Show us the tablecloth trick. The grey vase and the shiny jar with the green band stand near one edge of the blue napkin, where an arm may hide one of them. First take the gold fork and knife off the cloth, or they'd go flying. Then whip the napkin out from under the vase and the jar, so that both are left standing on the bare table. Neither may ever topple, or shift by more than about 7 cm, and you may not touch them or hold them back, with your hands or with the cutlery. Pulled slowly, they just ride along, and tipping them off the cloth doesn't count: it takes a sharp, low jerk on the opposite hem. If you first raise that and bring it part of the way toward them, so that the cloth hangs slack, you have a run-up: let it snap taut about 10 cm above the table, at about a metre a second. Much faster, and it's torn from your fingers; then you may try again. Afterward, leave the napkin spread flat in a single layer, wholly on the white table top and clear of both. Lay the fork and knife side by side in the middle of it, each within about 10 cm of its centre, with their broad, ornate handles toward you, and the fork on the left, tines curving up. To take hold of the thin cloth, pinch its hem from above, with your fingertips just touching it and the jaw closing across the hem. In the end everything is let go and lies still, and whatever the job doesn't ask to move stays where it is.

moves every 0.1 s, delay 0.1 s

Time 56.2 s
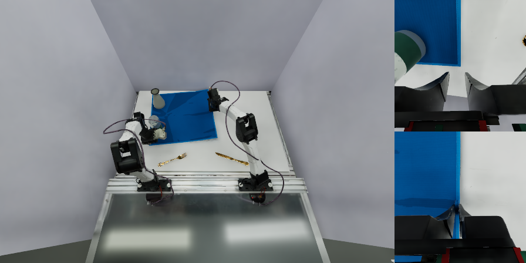C560 R527728435494576564599498511009 L423725363523597513511510401035

R475474495 L527498458488500494500
R478480495500500503493 L521502466488499495500
R476480495501500504493 L516504475490498495500
R473478494502500505493 L511506482492498496500
R471477494503500506493 L509507485493499496500
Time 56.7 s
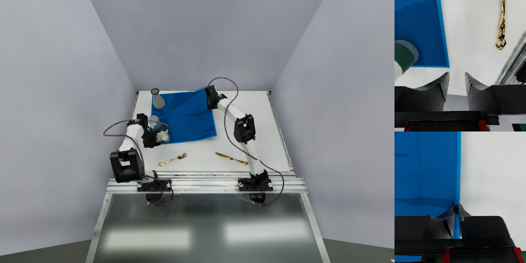C560 R525724435497577564599494511009 L429721355524597508510506401035

R469477494504500507493 L508507487494499496500
R470478494504500507493 L508507487494500496500
R472479495503500507493 L508507487494500496500
R471478496504499507493 L507506489495500496500
R472479496503499507493 L506503493496500497500
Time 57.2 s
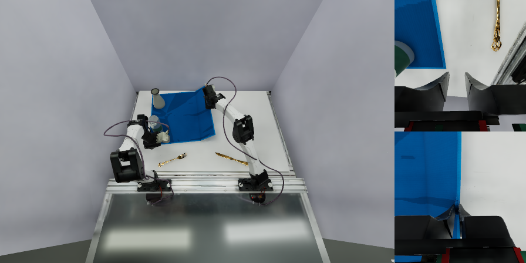C560 R522721434498575566599493511009 L430722352526597505511502401035

R474481496503500507493 L504502497
R475482496503500508493 L502501499
R477484496503500508493
R477485496503500508493
R477485496503499508493
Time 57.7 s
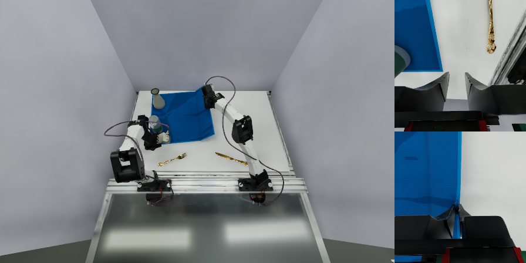C560 R521720434498575566599493511009 L431722351528596503511499401035

R478485496503499508493
R478485497502499508493
R479486497502499508493
R481486498502499507493
R486490498501499506493 L499499502
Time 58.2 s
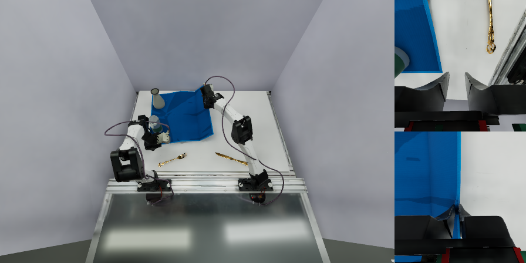C560 R517718433497574567599496510009 L431722351528596502511499401035

R498492501
R509496504
R512498504 L499499502
R512499503500500497493
R510499502500500497493 L499499502
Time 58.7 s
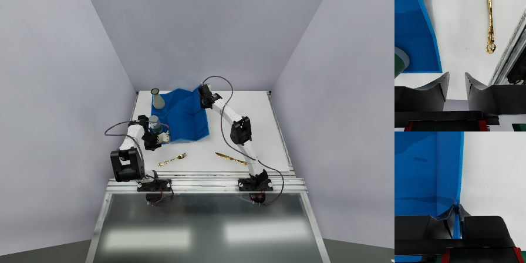C560 R512717432491573568599502512009 L431723351528596502511499401035

R508499501
R505499500
R502498500
R502498499
R502498499
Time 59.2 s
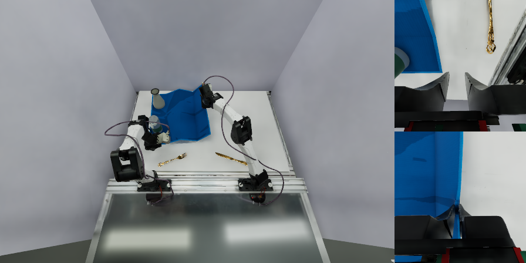C560 R514717433492574567599500512009 L431723351528596502511498401035

R502498500
R502499500
hold
hold
R500498500
R499497500
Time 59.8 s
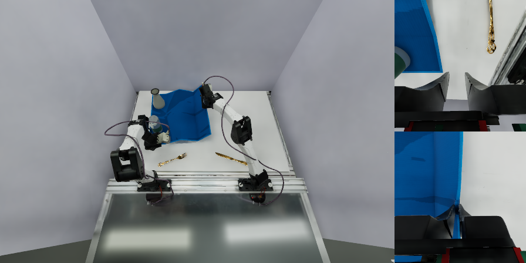C560 R515717433493574567599499512009 L431722351528596502511499401035

R499497500
R500497500
hold
hold
hold
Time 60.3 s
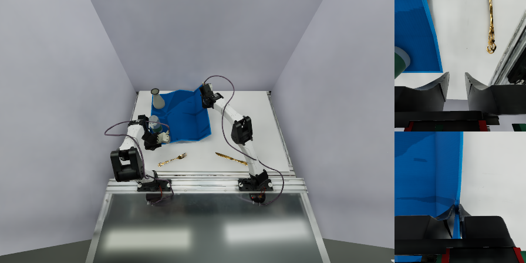C560 R515716433493573567599499512009 L431722351528596502511499401035

hold
hold
R543503504497506491493
R622503499489514474493
R617502498489513475493
R636498488485515471493
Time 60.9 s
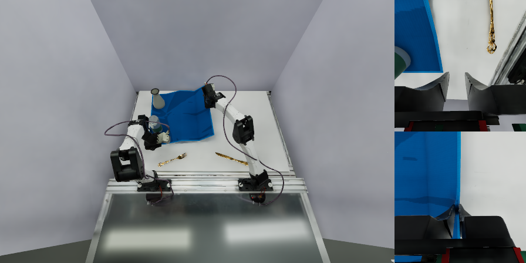C560 R526718433501576565599492508009 L431722351528596502511499401035

R591495488490510478493
R557498487493507482493
R532498491496505487493
R517500493497503491493
R513501494498503493493
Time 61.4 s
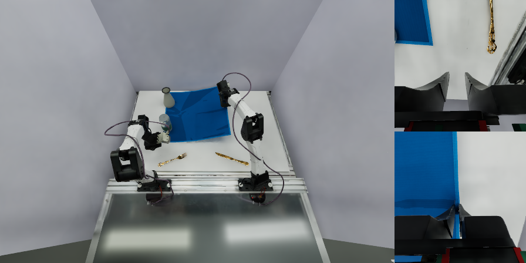C560 R553716432519580557597476500009 L431722351528596502511499401035

R512500495498503494493
R511500496498503494493
R509500496499502495493
R507499499499502497493
R505499501
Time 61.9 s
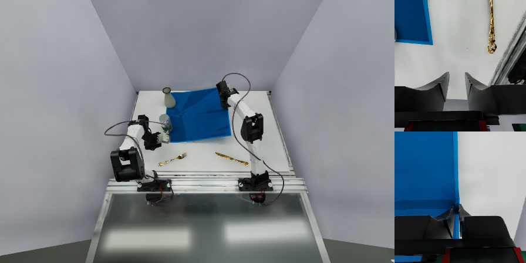C560 R554717430524580555596472500009 L431722351528596502511499401035

R503499502
R501500503
R500500504
R500502503
R500502503
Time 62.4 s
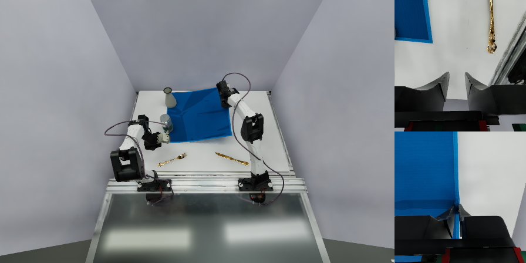C560 R555716430525580555596471499009 L431722351528596502511499401035

R500504502
R500504502
R500504502
R500504502
R501510501502499505493 L510505510502502500500
R501517500504498510493 L520509521504504500500
R501520498505498513493 L524511525505504500500
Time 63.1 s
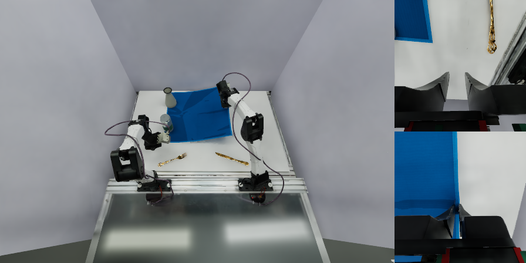C560 R556718430525580555596471499009 L432723352528596502510499400035

R497510500508497517493 L526513530507503499500
R491498505513495521493 L526512534508502499500
R488493506513495521493 L524511532507501499500
R487498506513494521493 L526515533506502499500
R486503506511494520493 L525517534506501499500
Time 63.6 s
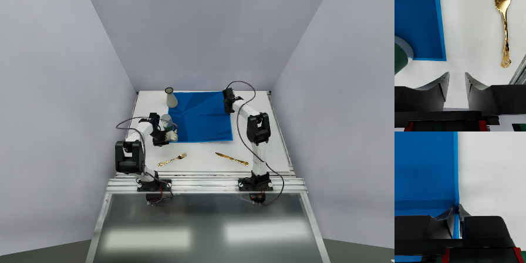C560 R560728428514580559599484498009 L443729362528596504501504400035

R486505503509494517493 L521514529506501499500
R485506504507495514493 L513519521500500500500
R485505503506495511493 L506520513497498500500
R485503503506496509493 L502519509495498501500
R486506502505496508493 L502513503496498500500
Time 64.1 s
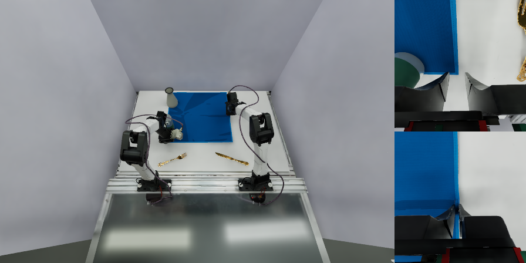C560 R561734428507578562600493498009 L448736369528596503499503400035

R486506502504496508493 L502504502
R487507502504496507493 L502499503
R487508501503496507493 L502498502
R487510501503496507493 L502499502
R487508500502496506493 L502501501
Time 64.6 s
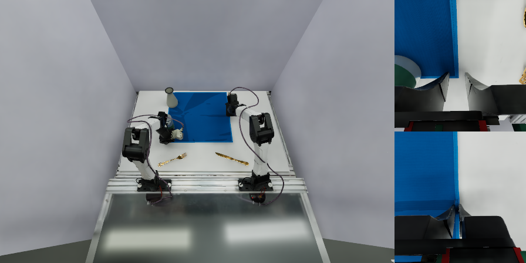C560 R561737429506577564600494498009 L448739369528596500500500400035

R487507500502496506493 L502504501500499500500
R487506499501496506493 L501506501499500500500
R487506499501496506493 L501508500
R487506498501496506493 L501507499
R487506498501496506493 L501504499
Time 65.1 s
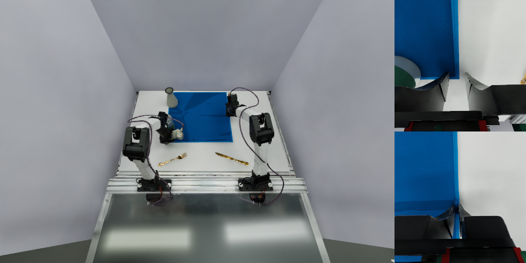C560 R561737429505576565600495498009 L448740370528596500501500400035

R487505498500496506493 L501503499
R487502499500496505493 L501503499
R488501498499497504493 L501503499
R490501498499497503493 L501503499
R492501498 L501503499
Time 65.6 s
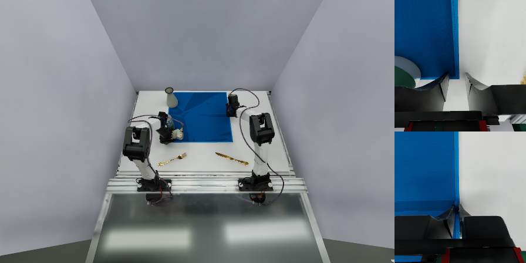C560 R561738429503576565600497499009 L448740370528596500501500400035

R492501499 L501503499
R492501499 L501503499
R493501498 L501503499
R493500499 L501503499
R494501499 L501503499
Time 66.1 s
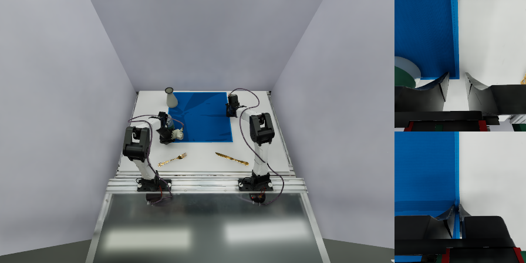C560 R561738429502576565600498500009 L448740370527596500501500400035

R494500499 L501503499
R495500499 L501503499
R495500499 L501503499
R496500499 L501503499
R497500499 L501503499
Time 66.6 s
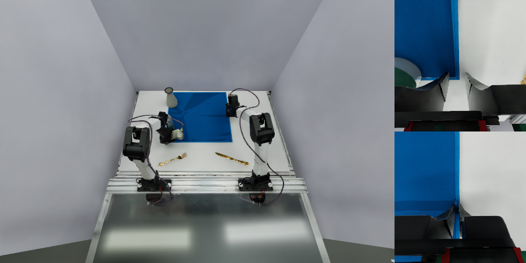C560 R560738429501576565600499500009 L448740370527596500501500400035

R497500499 L501503499
R497500499 L501503499
R498500499 L501503499
R498500499 L501503499
L501503499
L501503499
L501503499
L501503499
L501503499
L501503499
L501502499
L501500499
L501500499499500500484
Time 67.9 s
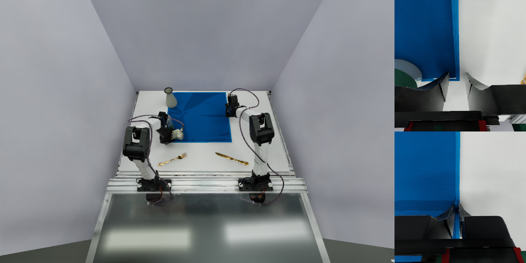C560 R559738429500576565600499501009 L448740370527596500501500400035

L501500499499500500484
L500500499499500500488
hold
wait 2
L499500498499500500493
L499500499499500500493
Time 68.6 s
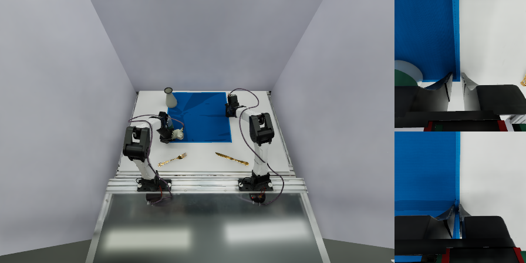C560 R559738429500576565600499501009 L448740370527596500501500400019

L499500498499500500495
hold
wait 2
L500500499499500499495
L500500499500500500495
hold
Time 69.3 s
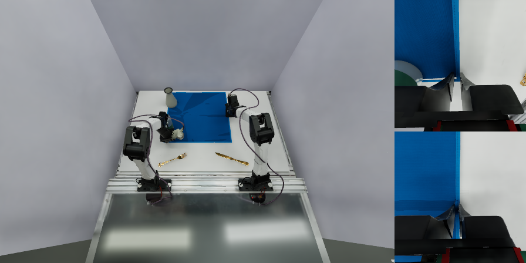C560 R559738429500576565600499501009 L448740370527596499501499400010

hold
hold
hold
L500500500500500499490
L500500500500500499490
L501500500500500500492
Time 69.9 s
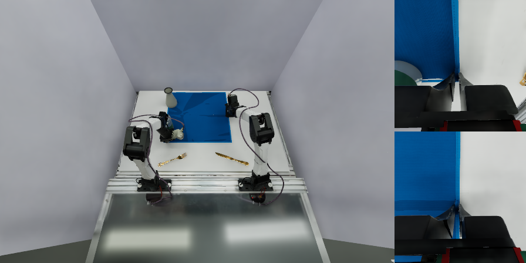C560 R559738429500576565600499501009 L448740370527596499501499400009

L501500499500500500492
L501500500500500500492
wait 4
R496500500 L496498499
R492500500 L491496498
R482500499 L481496496
R472500498 L471496495
R464502498 L463496493
R464504497 L463496491500499501492
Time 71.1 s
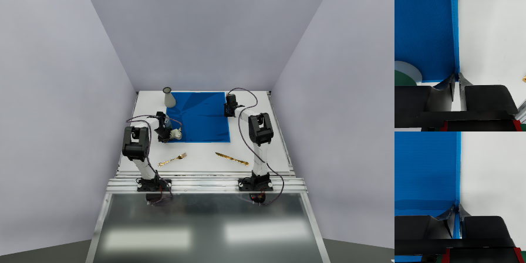C560 R555737429499576565600500501009 L444740370528596499500499400008

R472507495 L469496490
R479509494 L475496491
R485509494498501498493 L479496492
R487509495 L482496492
R488508496 L484496492
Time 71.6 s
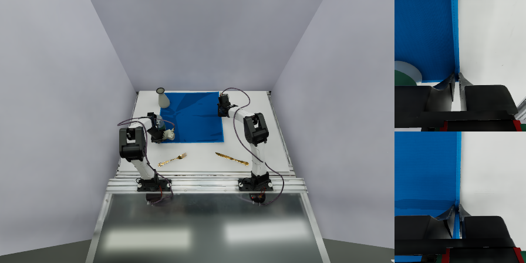C560 R544737429498575566600501502009 L434740368528596500501499400008

R489506497 L486496492
R492505498 L489496493
R493505498 L489496492
R492505498 L489496492
R491505499 L487496492
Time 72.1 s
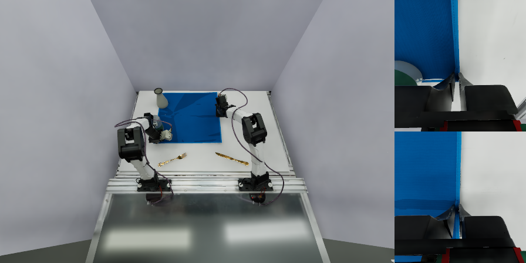C560 R541737428498576565600501502009 L430740368529596500501500400008

R493505499 L489496492
R495505499 L492496492
R498505500 L495496493
R500505500 L496496493
R500505500 L496496493
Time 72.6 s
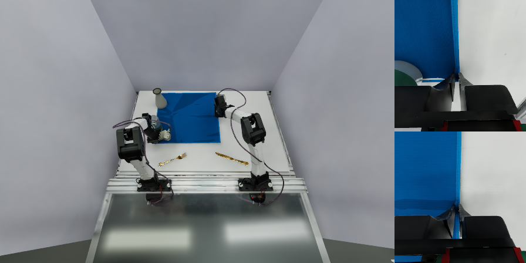C560 R539737428498576565600501503009 L428740368529596500501500400008

R500504500 L496496493
R500504500 L497496493
R500502500 L497496494
L498497495
R502500502 L499499496
R502500502 L499500496
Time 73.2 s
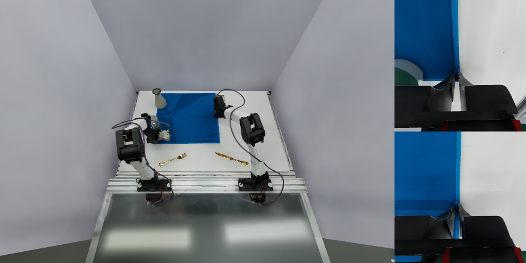C560 R538738427499576565600499503009 L427739367528596501501501400008

R503500502 L500500496
R503500501 L500500496
R503500501 L500500497
R502500501 L500500497
R502500501 L500500497
R502500501 L500500497
R502500501 L500500498
R502500501
R502500501
R502500501 L500500499500499500528
R502500501 L500500499500499499528
R502500501 L500500500500499499525
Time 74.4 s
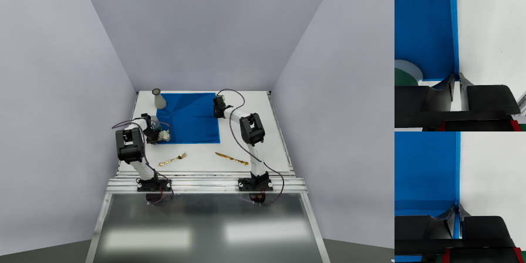C560 R538739427499576565600499503009 L427739365528596499501498400022

L501500507503500499500
L500500511505500499500
L500500511505500499500
L500500511505500499500
R499487501 L501495510506500500500
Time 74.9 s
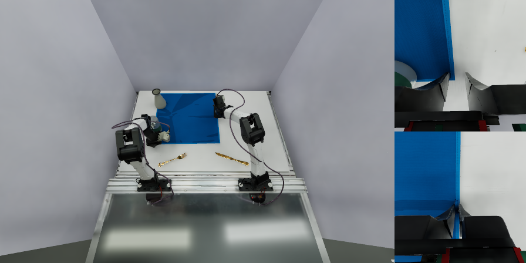C560 R538739427499576565600499503009 L427739364527596497502496400035

R496474500 L502490508507500500500
R491462500 L507474495506500499508
R486453499 L513461483504500499508
R480450498 L522465472506497494506
R475450495 L529476464508494490500
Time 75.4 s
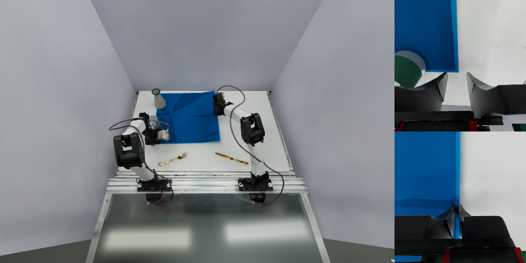C560 R536731429499576565600499503009 L427731365526596507503507400043

R470455492 L536492458508491485500
R467463491 L539498462510490483500
R476479490 L531499479508493486500
R490496491497503498493 L532498484510492486500
R502507492496504497493 L533497484512492485500
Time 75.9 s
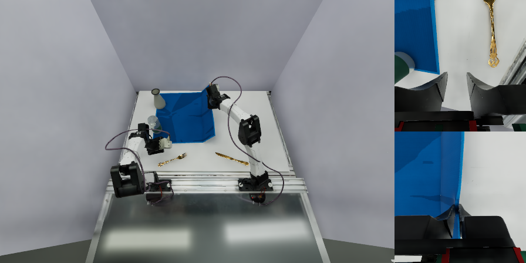C560 R524714429494574568600502506009 L437726349535591522515517403043

R506510493496504497493 L529500486509493487500
R505509493496504498493 L529496485510493487500
R504508493497503498493 L527495490509493487500
R503507494497502498493 L527500485508493487500
R501505495 L520498490506495490500
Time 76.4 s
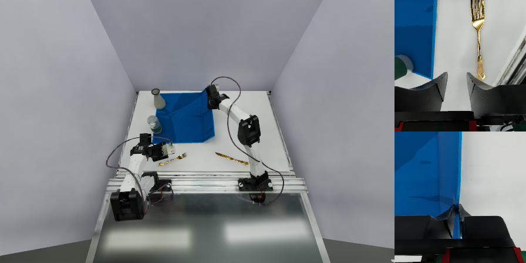C560 R525715428498574567600500503009 L445726341543582537526528408043

R500504496 L518497494505495491500
R499502497 L516499494502496492500
R497500498 L516500493503497492500
R496499498 L513499495503496494500
R496499499 L510500496502496495500
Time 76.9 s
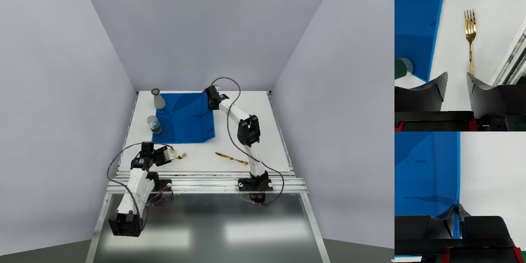C560 R526716428500576565600498501009 L451725337548574547533534412043

R497499499 L508501496501496496500
R497499499 L506500497502495497500
R497499499 L505500497502495497500
R498499499 L504501498501496498500
R498499499 L501501500500496499500
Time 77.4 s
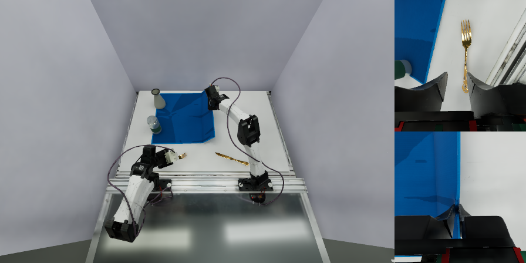C560 R526716428500576565600498501009 L455724334551569551537536414043

R498499500 L499502501
R498499500 L499502502
L499502502
L500501503
L500501503
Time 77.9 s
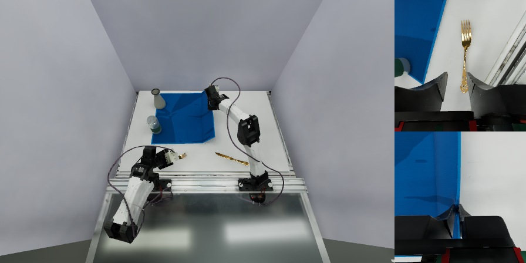C560 R526716427500576565600498502009 L455725334550569552540535415043

L500500503
L500500503
L500499503
L500499503
L500499502
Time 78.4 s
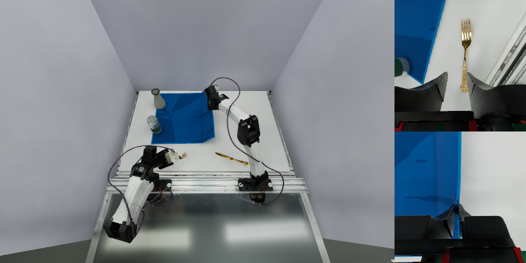C560 R525716427500576565600498502009 L455725334550570552540535415043

hold
hold
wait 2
R538502504498505492493
R621504504492514473493
R619504503492513473493
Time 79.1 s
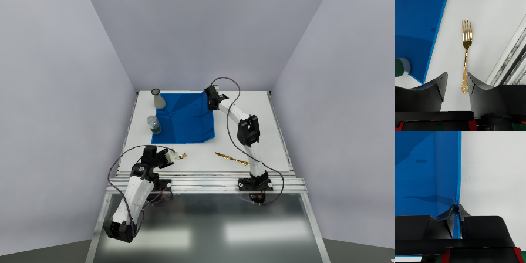C560 R526716428501576565600497502009 L455725335550569552540535415043

R604503500493512476493
R647488487489517464493
R620480487493514469493
R600478487496513473493
R611470483495515471493
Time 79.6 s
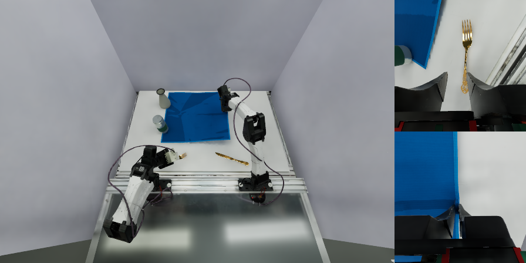C560 R561725426525583550596473497009 L455725335550569552539535415043

R586467486499512475493
R567467488501510479493
R553469492503509483493
R543471494504508486493
R539472495504508488493
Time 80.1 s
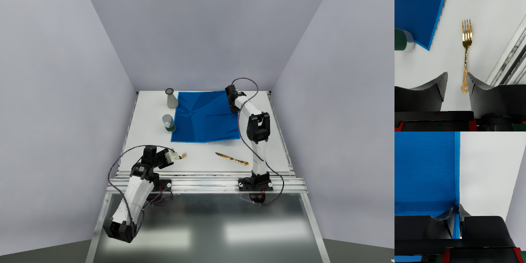C560 R573723424535582545593462496009 L455725335550569552539535415043

R538473495505508488493
R536473496505508489493
R532478498504507489493
R522485501504506491493
R510496501502503494493
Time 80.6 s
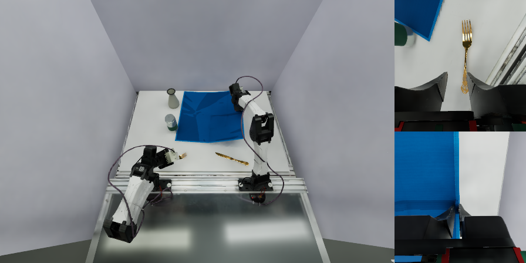C560 R582717422543578545589456490009 L455725335550569552539535415043

R497502502
R491504502
R489505502
R489506502
R492506502
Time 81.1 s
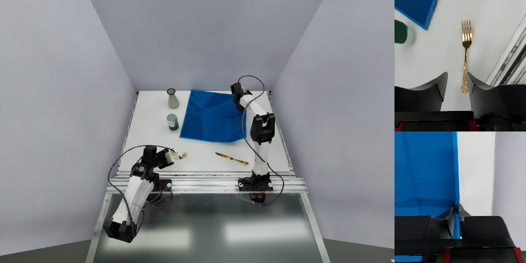C560 R585715422549575545586452487009 L455725335550569552539535415043

R495505502
R497505502
R497506501
R497506501
R497505501
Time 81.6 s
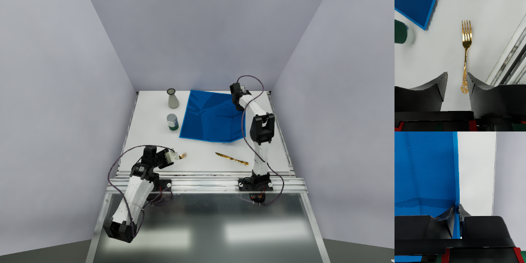C560 R584715423548575546587452487009 L455725335550569552539535415043

R498505500
R498505500
R499505500
R499505499
R500504499
